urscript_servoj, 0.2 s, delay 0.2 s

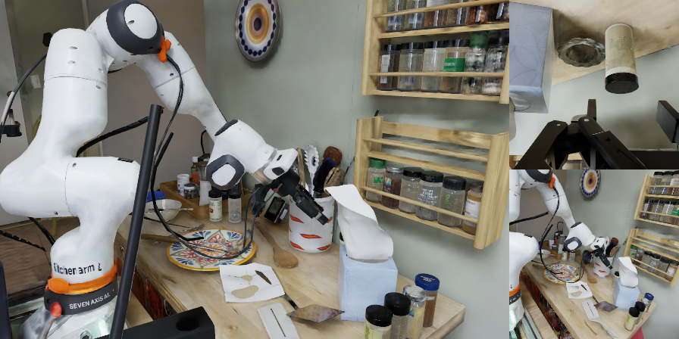R joints 62 21 -53 -144 63 201 -16, 560 -109 166, 58 -44 -69, 60 80 0, 62. Camera -130 -726 542, 58 77 -26, 80 -60 0
servoj([1.0773, 0.3611, -0.9236, -2.5180, 1.1059, 3.5144, -0.2713])
rq_move(76)

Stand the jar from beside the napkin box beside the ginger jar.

servoj([0.9179, 0.4927, -0.8056, -2.4202, 1.0453, 3.4934, -0.1577])
